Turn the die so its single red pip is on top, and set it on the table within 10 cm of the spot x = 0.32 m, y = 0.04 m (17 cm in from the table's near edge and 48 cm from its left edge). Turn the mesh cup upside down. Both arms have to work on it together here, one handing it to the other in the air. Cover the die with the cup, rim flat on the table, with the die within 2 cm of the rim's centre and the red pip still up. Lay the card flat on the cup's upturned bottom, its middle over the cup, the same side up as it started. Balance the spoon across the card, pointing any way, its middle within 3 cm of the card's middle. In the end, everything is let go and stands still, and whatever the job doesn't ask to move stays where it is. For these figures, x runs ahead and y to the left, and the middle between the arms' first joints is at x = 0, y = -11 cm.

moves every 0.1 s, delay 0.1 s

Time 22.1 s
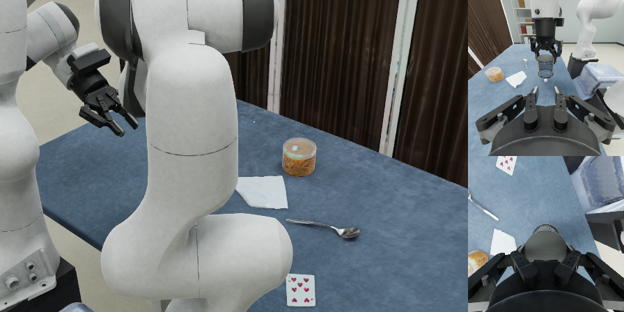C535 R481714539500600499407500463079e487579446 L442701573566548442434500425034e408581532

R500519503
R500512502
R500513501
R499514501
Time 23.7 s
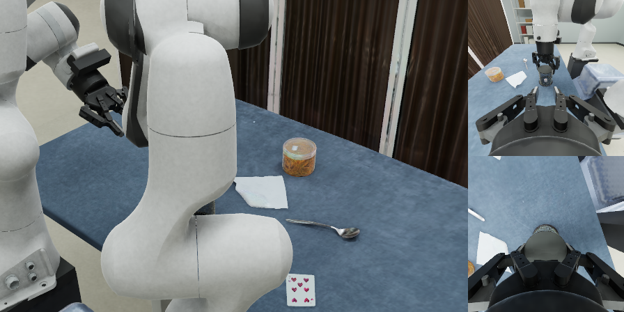C535 R481726539500600500407500463079e486582456 L442701573566548442434500425034e408581532

R500484501500500500506
R500468500
R513461488499503500500
R526468475499506500500
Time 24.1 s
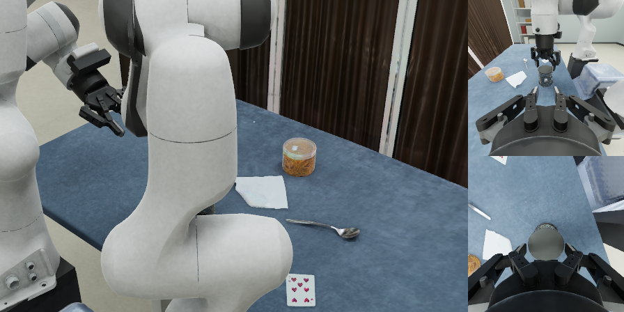C535 R481718540500600500407500463085e487581451 L442701573566548442434500425034e408581532

R534488470500506500500
R530497473501505501500
R525502477500505501500
R518501485500503500500
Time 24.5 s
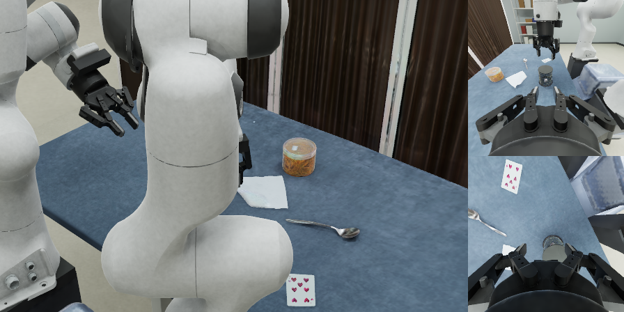C535 R494713527500600499404500473085e490576437 L442701573566548442434500425034e408581532

R518499484500504500500
R521499481500505500500
R529501474500506500500
R521500483501503500500
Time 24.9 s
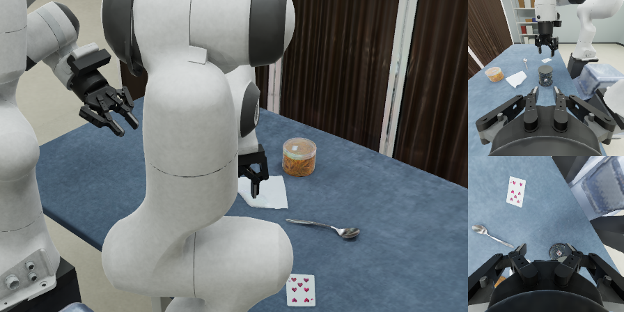C535 R502713521500600499402500479085e491575432 L442701573566548442434500425034e408581532

R517503484501502500500
R520507482500503500500
R529509476500504500500
R519506484
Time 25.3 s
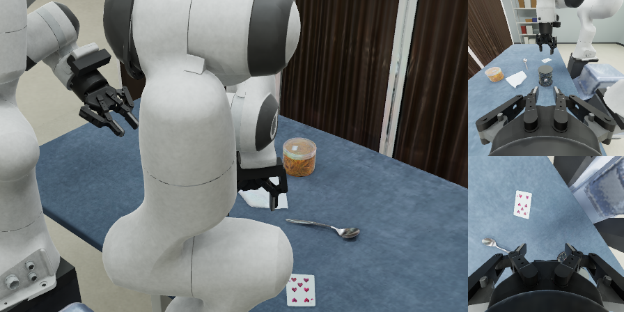C535 R512715511500600499401500485085e492575427 L442701573566548442434500425034e408581532

R515508486500503500500
R518513484500506500500
R527519478500507500500
R518514485501504500500
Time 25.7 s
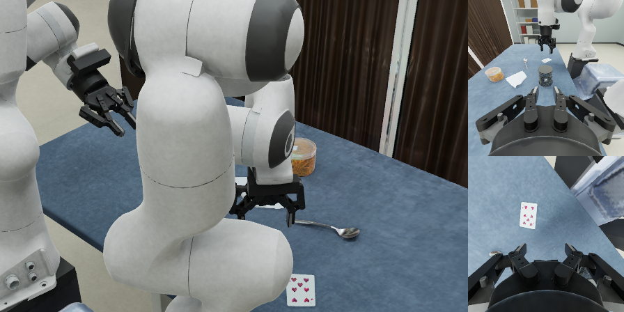C535 R518719505500600499400500491085e493575427 L442701573566548442434500425034e408581532

R515512487501503500500
R517512486500504500500
R522516481500505500500
R518514486500504500500
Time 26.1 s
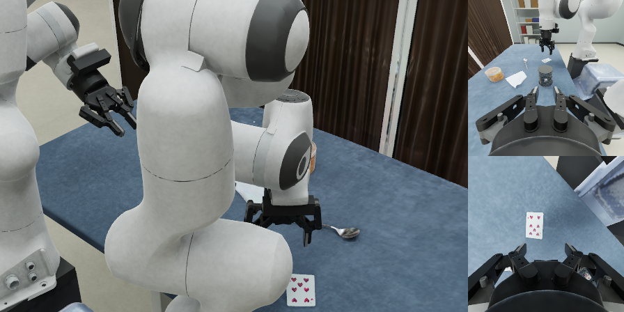C535 R527725497500600499400500498085e496575429 L442701573566548442434500425034e408581532

R507507494
R507506494
R508506494501501500500
R510507492500502500500
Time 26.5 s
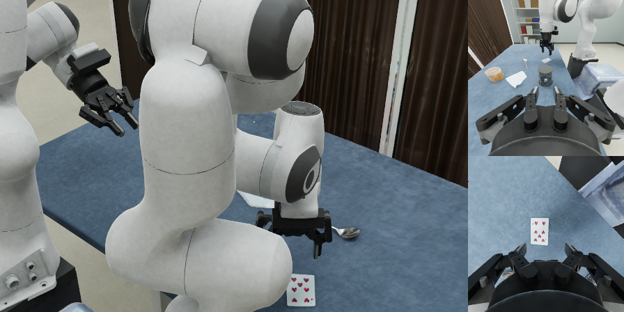C535 R530728494500600499400500501085e497576432 L442701573566548442434500425034e408581532

R507506494
R505504496500501501500
R506504496
R506504496500501500500
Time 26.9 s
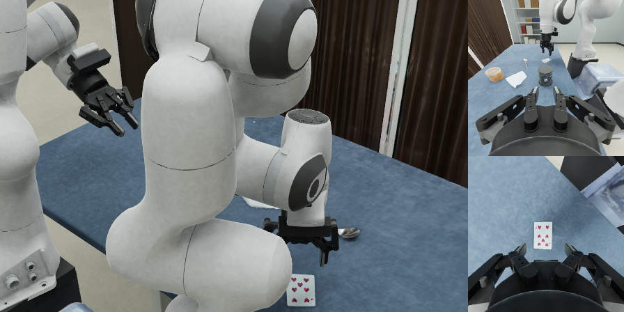C535 R532729492500600499400500502085e499576434 L442701573566548442434500425034e408581532

R505504496500502500500
R504504496
R502502497
R500501499
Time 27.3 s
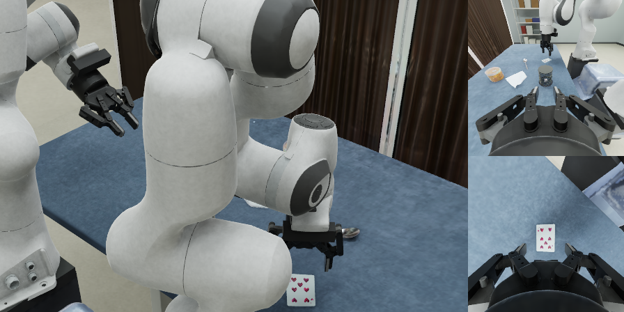C535 R534731491500600499400500504085e499576435 L442701573566548442434500425034e408581532

hold
hold
R499510501501500500485
R499519501500500500485
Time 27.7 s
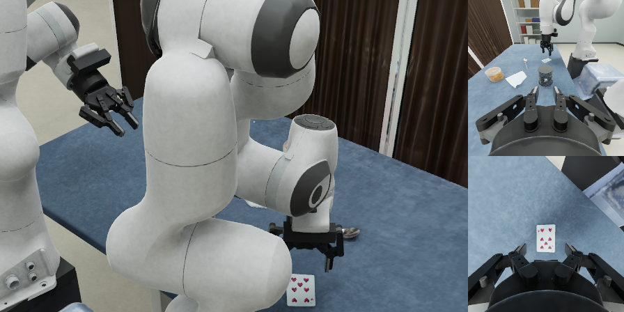C535 R534731490500600499400500504084e500577436 L442701573566548442434500425034e408581532

R499523500500500500488
R500512502
R501506502
R501507500
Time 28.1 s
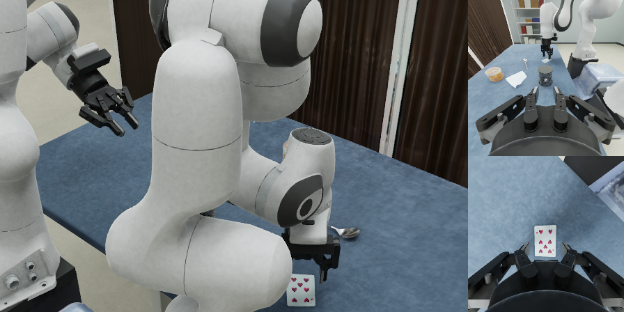C535 R534738491500600500400500504070e501580446 L442701573566548442434500425034e408581532

R501511499
R501510501
R500507501
R500507501
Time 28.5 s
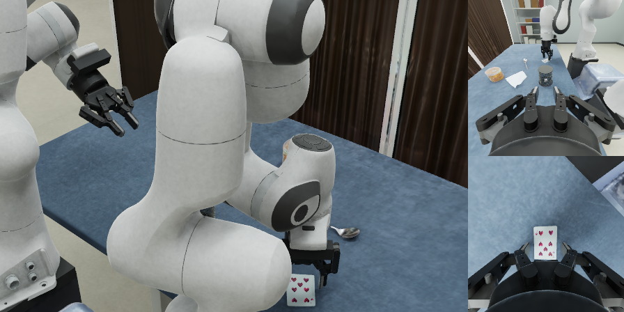C535 R534741491500600499400500504070e503581450 L442701573566548442434500425034e408581532

R501508500
R501507500
R501503500
hold
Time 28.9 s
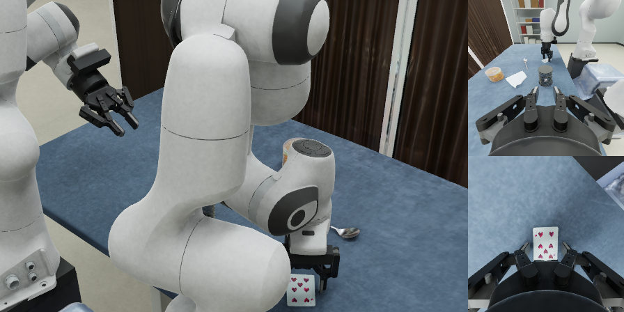C535 R534744490500600499400500504070e504583453 L442701573566548442434500425034e408581532

hold
hold
hold
R500499500500500500460
R500499500500500500460
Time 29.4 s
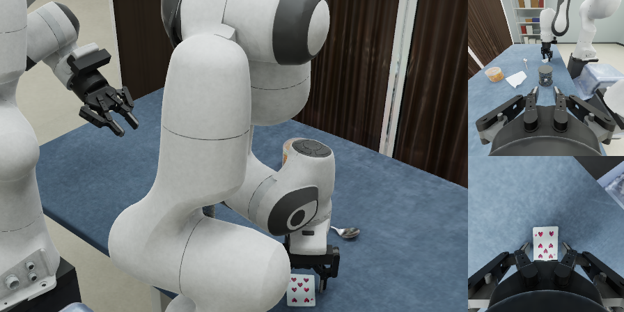C535 R534743491500600500400500504067e504583453 L442701573566548442434500425034e408581532

R500499500500500500463
R500500499500500500472
R498501499499500500479
R499501499500500500479
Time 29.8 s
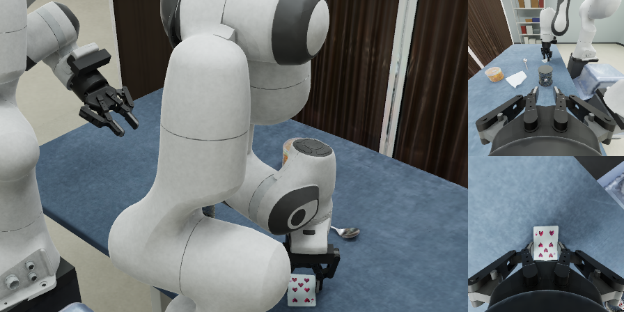C535 R534743491500600500400500504051e504582452 L442701573566548442434500425034e408581532

R499501500500500500479
hold
hold
hold
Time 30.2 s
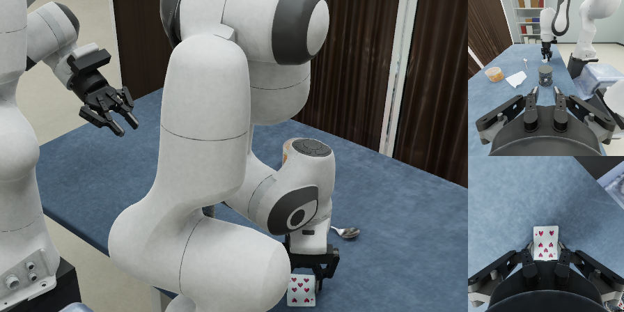C535 R534743491500600500400500504051e503581449 L442701573566548442434500425034e408581532

R497487501
R495473503499498500490
R483461515500492500490
R475461522500486500490
R470466527500485500490
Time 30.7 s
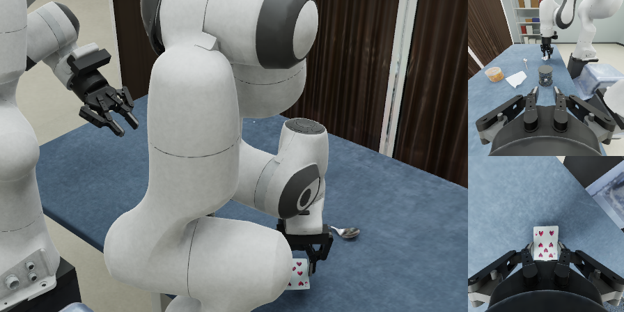C535 R529733495499600499400499495051e499577440 L442701573566548442434500425034e408581532

R470467528500485500490
R471466528500484500490
R472468527500483499490
R475474524500487500490
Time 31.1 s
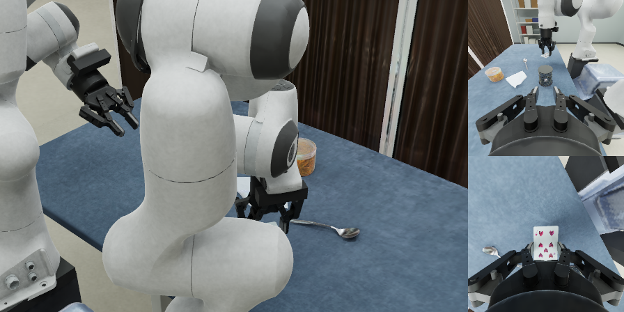C535 R515718508500600499405500468051e494575428 L442701573566548442434500425034e408581532

R477480522500490500490
R483485517500493500490
R480491520501493500490
R477497522501492500490
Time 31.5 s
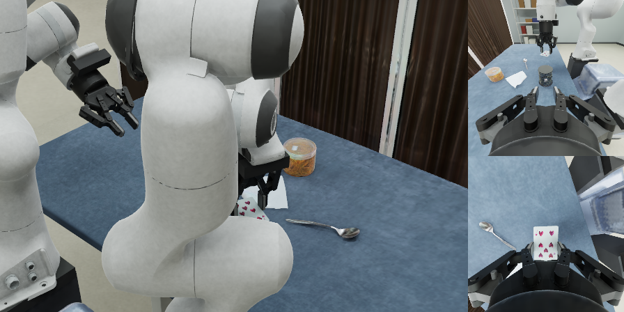C535 R507712515500600499410500457051e493575427 L442701573566548442434500425034e408581532

R476500523500492500490
R478500524500491500490
R478498524500489501490
R477498523500489501490
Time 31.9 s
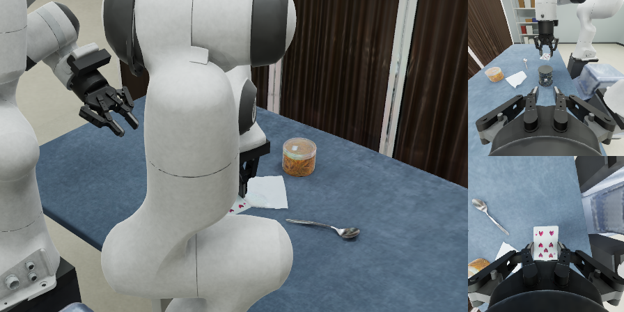C535 R497712524501600499416500445051e491576434 L442701573566548442434500425034e408581532

R476499524500490500490
R477499524501491500490
R478498523501491500490
R487499516500494500490
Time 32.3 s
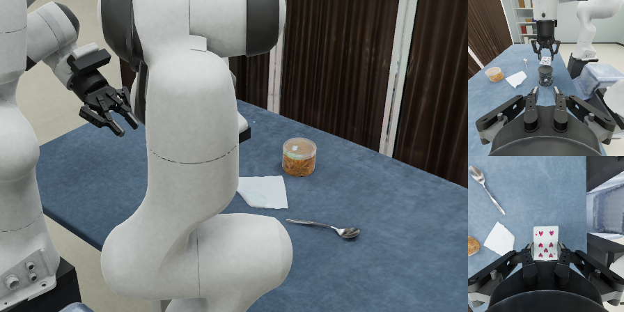C535 R487712533500600499426500433051e489577441 L442701573566548442434500425034e408581532

R492501513500496500490
R493504511500496500490
R490505512501496500490
R493503509501497500490
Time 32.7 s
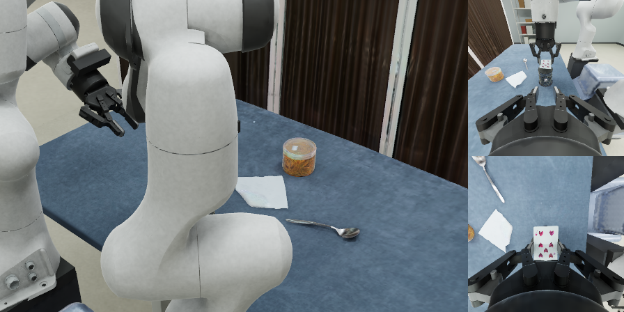C535 R482713538501600499431500428051e487578446 L442701573566548442434500425034e408581532

R500504506
R503505503
R503507503
R502506503
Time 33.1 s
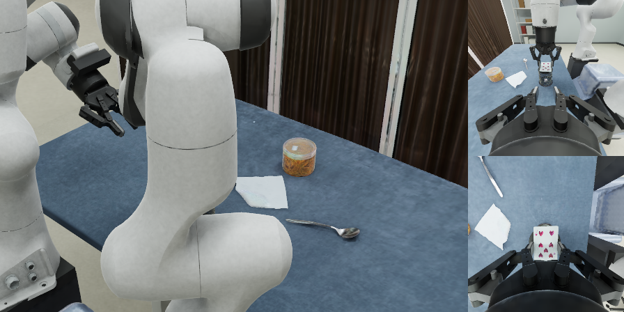C535 R480716539501600499433500426051e486580449 L442701573566548442434500425034e408581532

R502505503
R502506503
R502504503
R502500503
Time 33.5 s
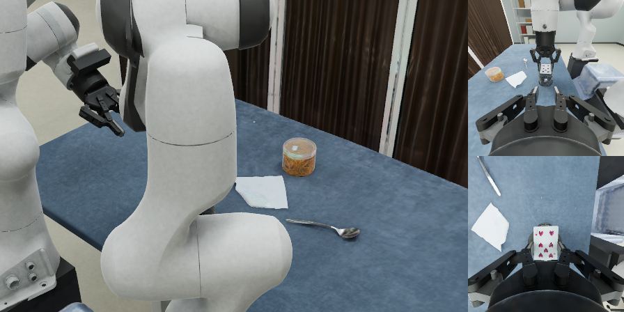C535 R480719539501600499433500426051e486580451 L442701573566548442434500425034e408581532

R502499502
R502499502
R502499502
R502499502
R502499502
hold
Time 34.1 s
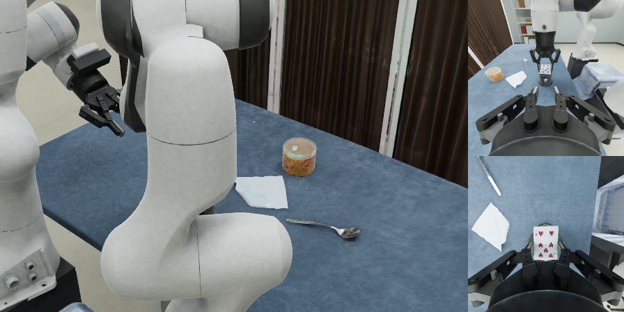C535 R480719540501600500433500426051e486581451 L442701573566548442434500425034e408581532

hold
hold
hold
R500499500500500500515
R500499500500500500515
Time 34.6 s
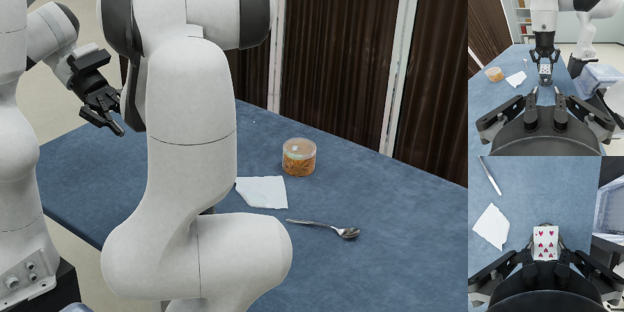C535 R481719540501600500433500426051e486580450 L442701573566548442434500425034e408581532

R504486500500500500515
R508473499500500500509
R522476498499497500500
R532491498499495500500
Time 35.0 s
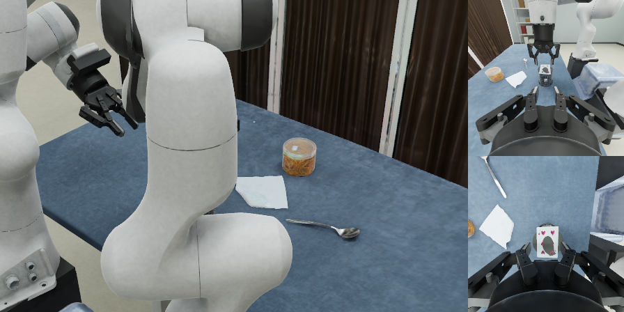C535 R483712540500600500433500426066e487579447 L442701573566548442434500425034e408581532

R538505499500496500500
R536503500500496500500
R533499499500495500500
R534499499500495500500
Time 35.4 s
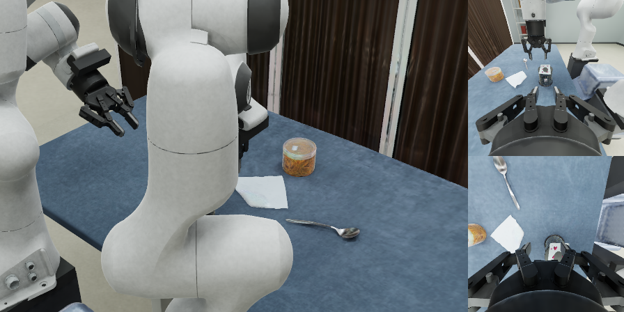C535 R499712539500600499439500421066e491578446 L442701573566548442434500425034e408581532

R535500499500495500500
R535500499500495500500
R534500500500496500500
R534504500500496500500
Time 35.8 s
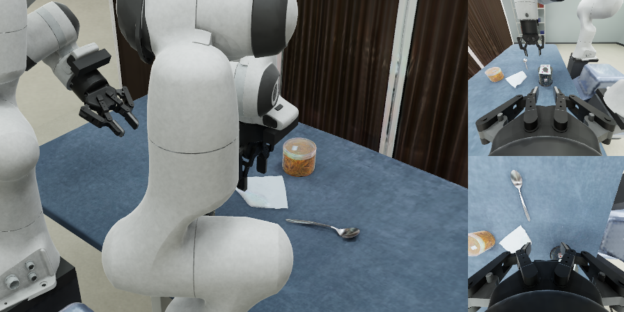C535 R512711538501600500444500417066e493579446 L442701573566548442434500425034e408581532

R534508500500496500500
R533510500500496500500
R533511500500496500500
R532512500500495500500
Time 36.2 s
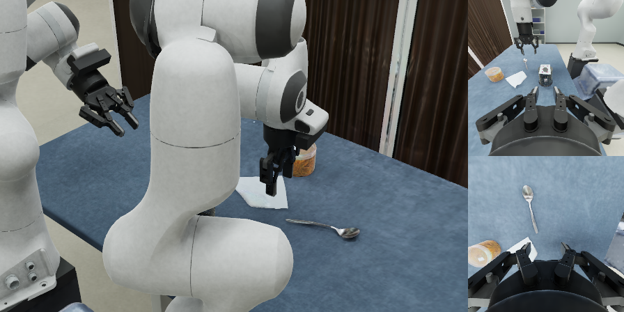C535 R527714537501600500449500414066e496580449 L442701573566548442434500425034e408581532

R532513501500495500500
R533515501500495500500
R530513501500495500500
R524511501500496500500
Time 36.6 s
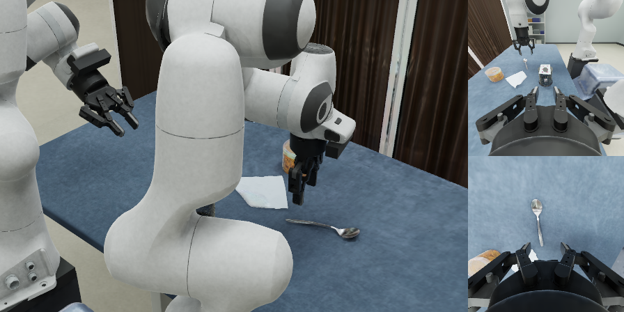C535 R540720536501600500455500411066e500583455 L442701573566548442434500425034e408581532

R518508501
R509504501
R509504501500499500500
R509504501500498500500
